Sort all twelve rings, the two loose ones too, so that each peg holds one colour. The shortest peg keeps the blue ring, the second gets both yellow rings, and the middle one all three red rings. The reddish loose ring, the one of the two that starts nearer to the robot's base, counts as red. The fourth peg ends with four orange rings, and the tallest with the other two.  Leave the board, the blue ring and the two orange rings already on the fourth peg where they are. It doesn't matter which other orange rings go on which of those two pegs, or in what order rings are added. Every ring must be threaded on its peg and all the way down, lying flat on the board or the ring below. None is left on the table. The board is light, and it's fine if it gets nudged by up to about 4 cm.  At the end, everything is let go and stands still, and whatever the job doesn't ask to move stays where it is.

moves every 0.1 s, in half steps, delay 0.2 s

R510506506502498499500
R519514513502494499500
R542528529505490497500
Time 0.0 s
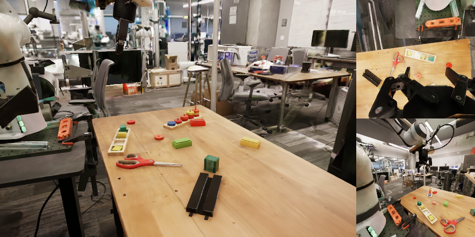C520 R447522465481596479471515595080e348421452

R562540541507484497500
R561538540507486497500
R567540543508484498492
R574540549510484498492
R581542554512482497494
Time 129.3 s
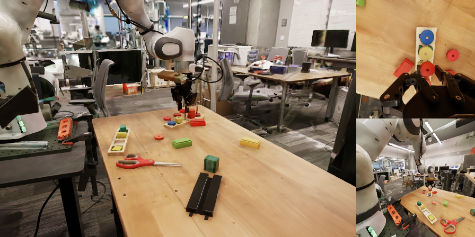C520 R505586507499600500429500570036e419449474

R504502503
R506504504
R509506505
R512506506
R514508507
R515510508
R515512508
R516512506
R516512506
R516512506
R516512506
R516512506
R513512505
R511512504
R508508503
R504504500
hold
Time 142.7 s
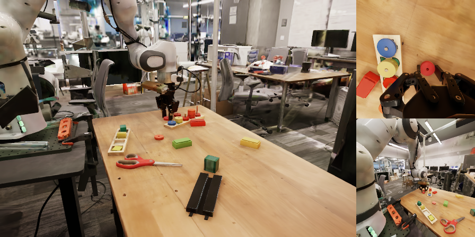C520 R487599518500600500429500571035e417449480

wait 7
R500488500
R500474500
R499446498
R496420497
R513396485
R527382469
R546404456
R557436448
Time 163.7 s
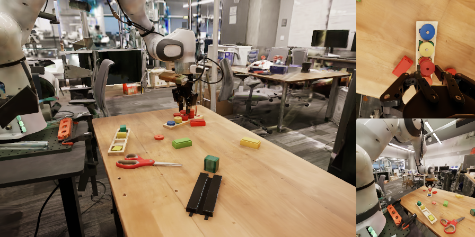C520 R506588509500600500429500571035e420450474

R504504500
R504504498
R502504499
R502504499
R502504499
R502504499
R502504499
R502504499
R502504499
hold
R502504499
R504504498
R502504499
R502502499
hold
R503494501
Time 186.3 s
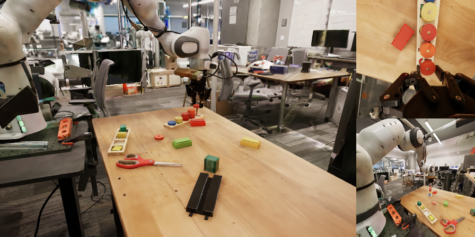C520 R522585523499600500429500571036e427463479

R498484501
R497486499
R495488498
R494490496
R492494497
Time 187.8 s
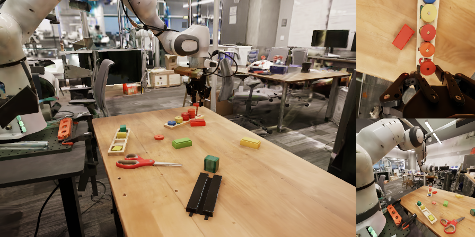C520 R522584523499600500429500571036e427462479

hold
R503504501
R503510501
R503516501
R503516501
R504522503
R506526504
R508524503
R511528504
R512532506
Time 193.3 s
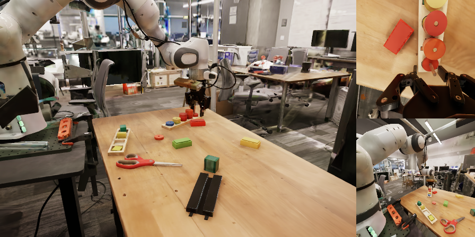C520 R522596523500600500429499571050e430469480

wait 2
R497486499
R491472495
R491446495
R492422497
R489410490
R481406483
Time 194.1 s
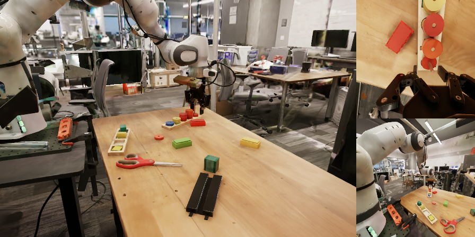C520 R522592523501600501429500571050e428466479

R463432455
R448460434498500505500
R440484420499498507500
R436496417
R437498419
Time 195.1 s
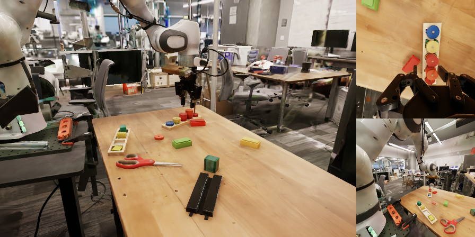C520 R509579503499600498430501572050e418447470

R459492446504494498500
R460490444505496497500
R459490442505496497500
R453492434505496497500
R463492451505496497500
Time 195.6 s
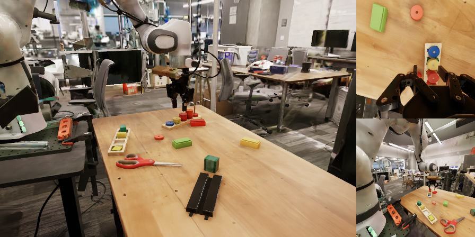C520 R500579491499600498430501571050e413440465

R462494449505496497500
R461496446505496497500
R455498437505496497500
R468498451505496497500
R468506451505496497500
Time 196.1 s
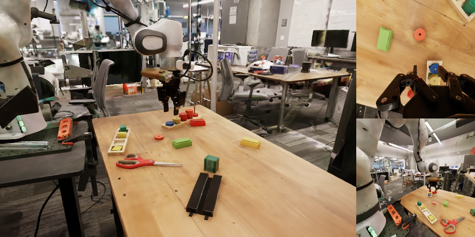C520 R491580479499600498429501571050e408436461

R471514454505496497500
R471520454505496497500
R479516461505496497500
R489520472505498497500
R499520483505498497500
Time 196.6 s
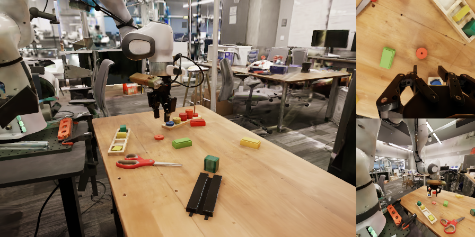C520 R482583468498600498429500570050e405434458

R505522491505498496500
R510522493505496496500
R513524494505496497500
R515522495
R519524498
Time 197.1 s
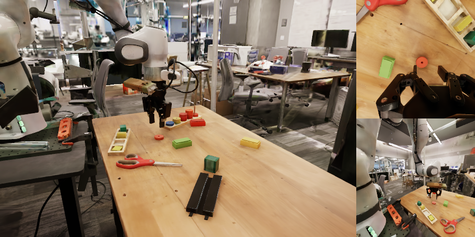C520 R479587465499600498429500570050e405434456

R521526501
R521528503
R521524503
R523520502
R523514502
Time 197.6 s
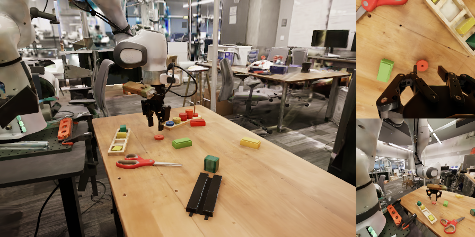C520 R478590464498600499428500570050e407435456

R525510501
R525508501
R525508501
R523508502
R518508505
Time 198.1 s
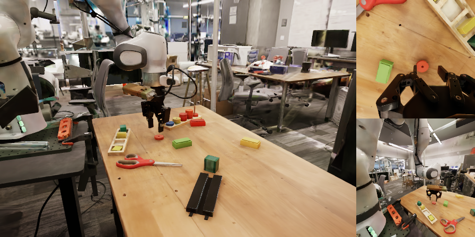C520 R478591463499600499428500569050e408436456

R512506507
R505502506
R502500504
hold
R497496499
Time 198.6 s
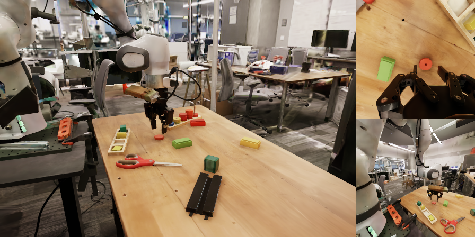C520 R481592464499600500428499569050e410437455

R497496499
R497496499
R497496499
R497496499
R497496499
R497496499
R497496499
R497496499
R498496501
R498496501
R496498500
R496498500
R496500500
R496500500
R495508498
R496518497
R496524497
R501528497
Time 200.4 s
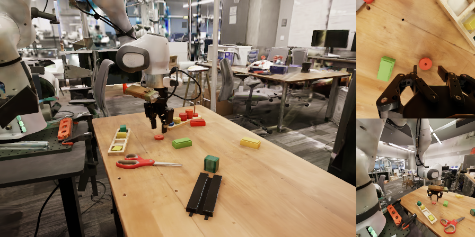C520 R481592464499600501428499569050e410437455

R505532497
R507534497
R510536498
R510538498
R512532497
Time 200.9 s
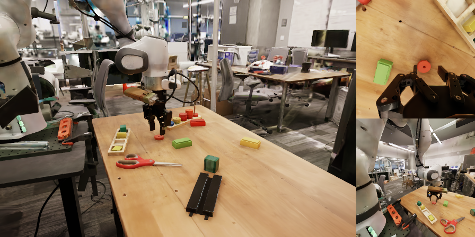C520 R479594464499600501428499569050e411438455

R513526496
R513520496
R516518497
R513516496
R512512497
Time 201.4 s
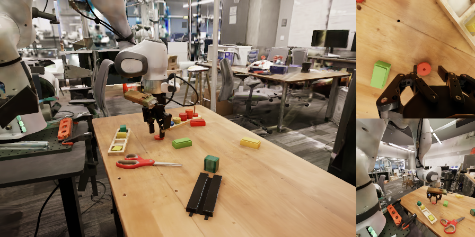C520 R479597464499600501428499569050e413440455

R507508497
R504502498497500499474
R502498499497498499474
R498496501497500499477
R497496504498500501485
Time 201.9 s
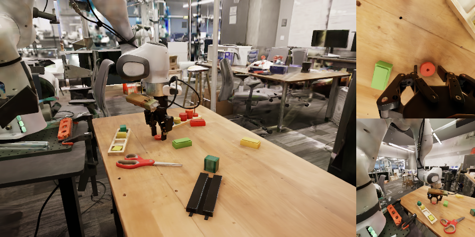C520 R481599463500600501428499569044e415441455

R497496504498500501488
R496496502500502500488
R496496502500502500488
R496496500
R496496500
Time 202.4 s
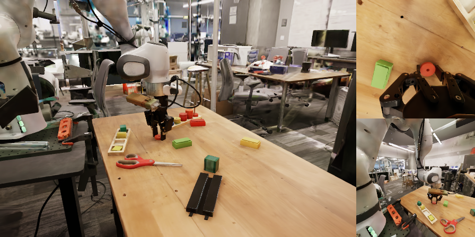C520 R481599463500600500427500568036e415441456

R496496500
R496496500
R496496500
R496496500
R496496500
R497498499
hold
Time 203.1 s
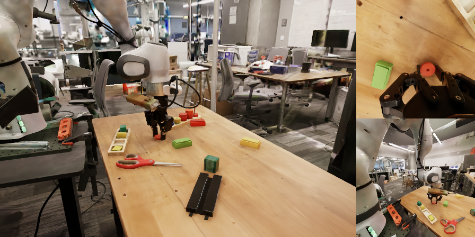C520 R481599463500600500428500569036e415441456

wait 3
R500488500
R500474500
R501448502
R499424503
R509406524
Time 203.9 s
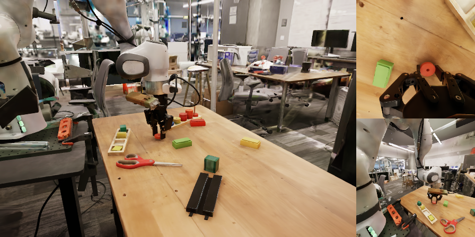C520 R481597463501600500428501569036e413440456

R520394546
R529414566
R540438579
R544462583
R550486582499500507490
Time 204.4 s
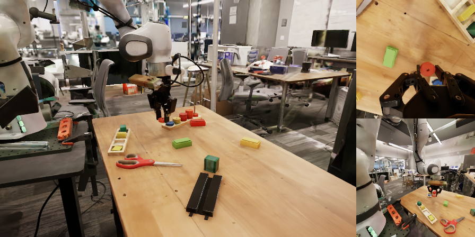C520 R485581469502600500428502569036e404433457

R555498582499500507490
R559508583499500507490
R565516584501500506490
R565520586501500506490
R566520584499500507490
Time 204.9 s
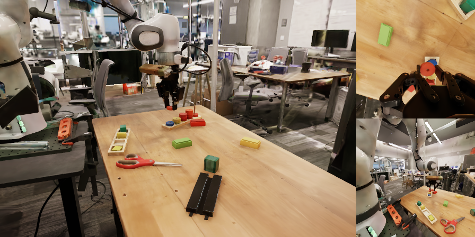C520 R493575484503600500428502569036e405434461

R565520586499500507490
R566520588499500507490
R565520586499500507490
R566522588499500507490
R565522584499500507490
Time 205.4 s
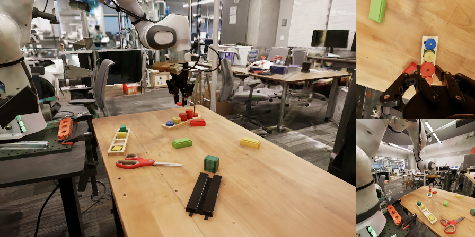C520 R503575499503600500427502569036e412440467

R560522580499500507490
R545522556499500507490
R538524548499502507490
R535522541499502507490
R532520540499500507490
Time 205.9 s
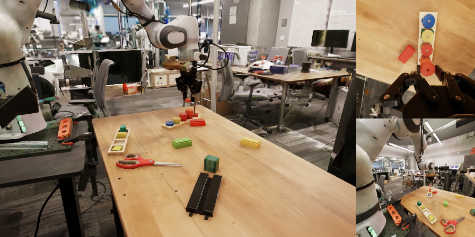C520 R512575512503600500427502569036e418447472

R528520540499500507490
R520520533498500505490
R517526525498500505490
R512530521499500507490
R511532519499500507490
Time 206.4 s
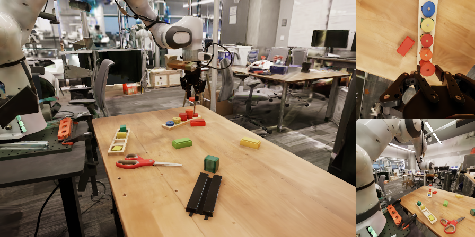C520 R516575518502600500428501569036e421451474

R510530515499500507490
R507530514498500505490
R504532513498500505490
R503530512498498505490
R502526510
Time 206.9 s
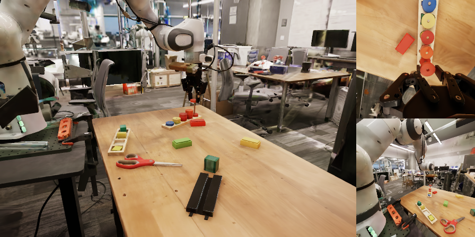C520 R518578519502600500428501569036e422453475

R504522509
R504520509
R504518509
R504518509
R502518508
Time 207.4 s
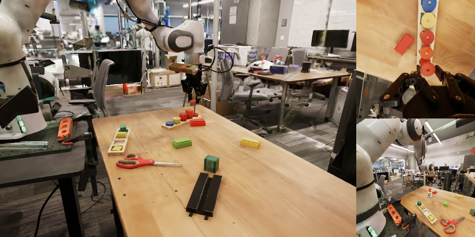C520 R518579519502600500428501569036e423455476

R501512506
R502506504
hold
hold
R497496499
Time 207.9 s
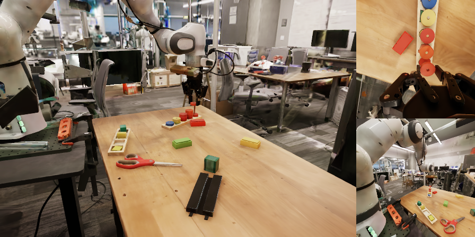C520 R518582521500600499428500569036e424457476

R497498499
R496498497
R496498497
R496498497
R496498497
R496498497
R496498497
R496498497
R496498497
R496498497
R496498497
R496498497
R497498499
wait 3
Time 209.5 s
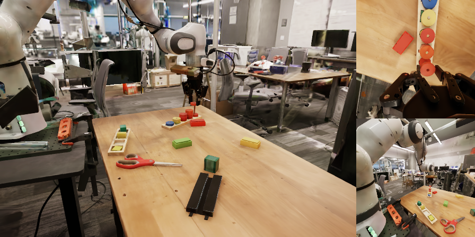C520 R518582521500600499427500569036e424457476

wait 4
R502502504
R504504503
R504508505
R507510506
R507512506
R507514506
R507514506
R507514506
R507514506
R507514506
R507512506
R510508506
R511504508
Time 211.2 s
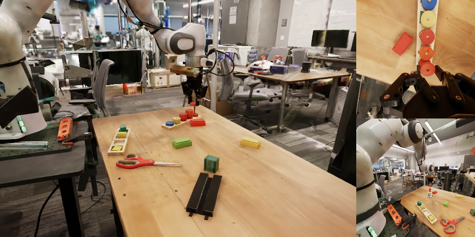C520 R517582520499600499427500569036e424457476

R510502506
R507502506
R504500505
hold
hold
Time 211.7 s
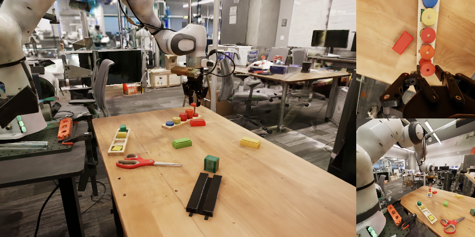C520 R519583521499600499427500569036e425458477

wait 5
R499500498
R499502498
R499508498
R499514498
R499516498
R500520500
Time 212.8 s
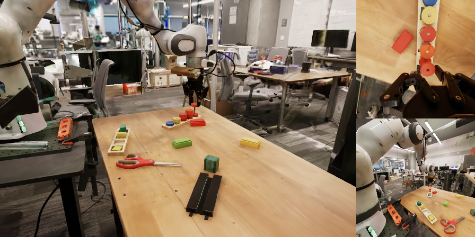C520 R519583521500600500427500569036e425459477

R500522500
R500518500
R500518500
R502518499
R502516499
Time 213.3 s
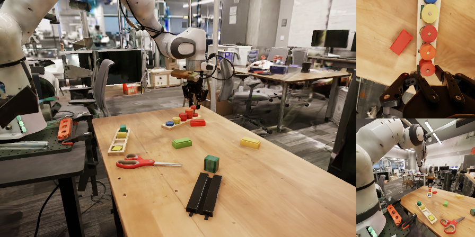C520 R518587521500600500427500569036e426460477

R503518501
R504520500
R504518500
R504520500
R504520500
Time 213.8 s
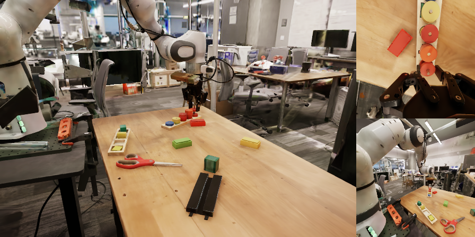C520 R518590521500600500427500569036e427462477

R504518500
R504512498
R504506498
R505502497499500498514
R505500497499500498514
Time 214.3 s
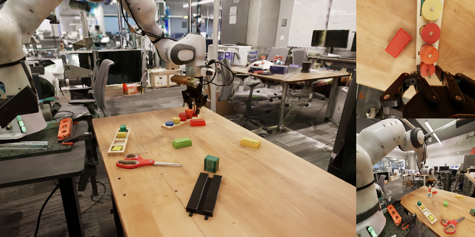C520 R518592522499600500427499569036e428463478

R504500498497500499514
R504502498498500501513
R503502496
R501502497
R498502496
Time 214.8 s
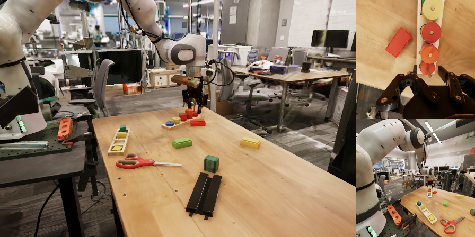C520 R519592522500600501427500569050e428464478

hold
hold
R496498497
R496498497
R496498497
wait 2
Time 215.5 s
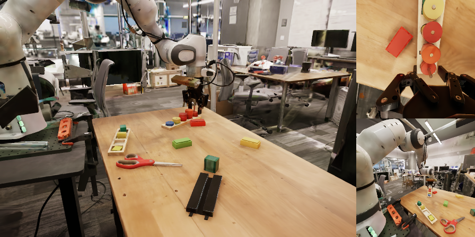C520 R519593522500600500427500569050e428464478

hold
hold
R494492496499500498506
R489484496499500498506
R489462496500502500513
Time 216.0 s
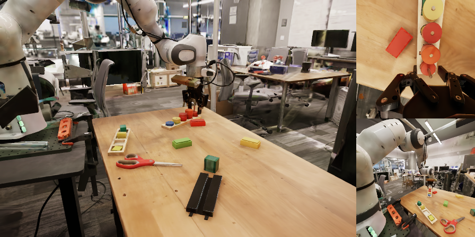C520 R519593522499600500427499569051e428464478

R489440496500502500508
R488408494500502500523
R487386495500502500516
R482380495500502500514
R478382495501502502506
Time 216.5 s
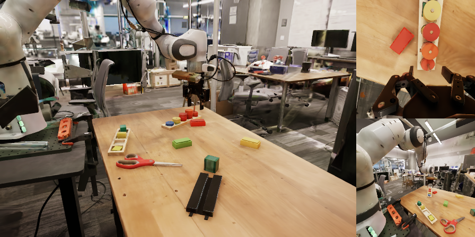C520 R520586522500600499427500569070e426461478

R474408497
R474432497
R475460499
R475478499
R476490500
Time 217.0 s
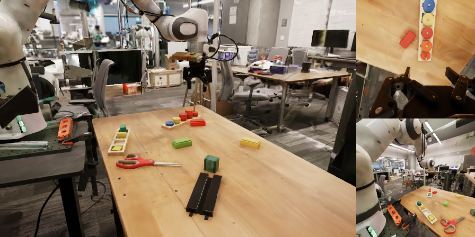C520 R521567521500600498427502568080e421453476

R477494502
R479494501
R479494503
R483492501
R489494501
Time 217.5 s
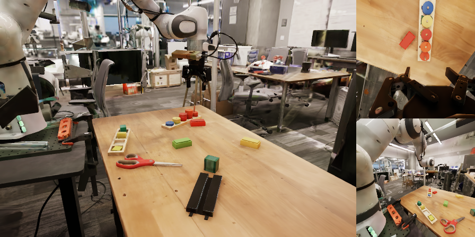C520 R519566521500600498427501568080e420451476

R495496498
hold
hold
R504504505
R507504506
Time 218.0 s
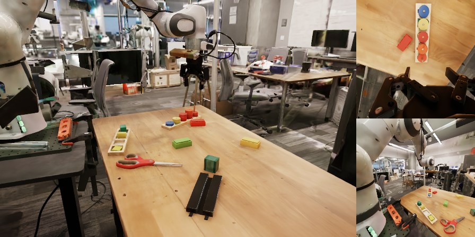C520 R517565520498600499428499569080e419449474

R507502506
R508502503
R505504502
R505504502
R503504501
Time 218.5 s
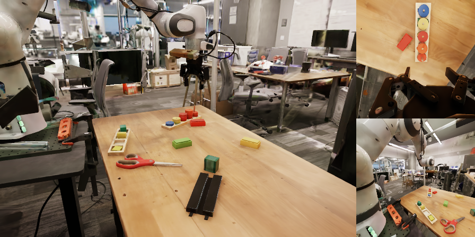C520 R517565521499600500428500569080e419449474

R503504501
R503504501
R503504501
R503504501
hold
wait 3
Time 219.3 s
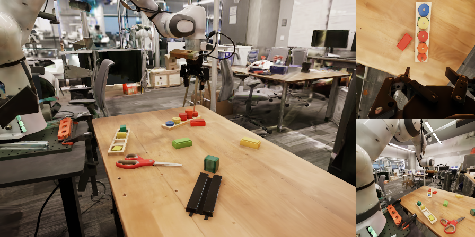C520 R517565521499600500428500569080e419450474

hold
hold
hold
hold
hold
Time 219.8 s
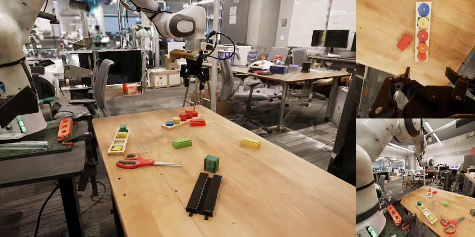C520 R517565521499600500428500569080e419450474

hold
hold
hold
hold
hold
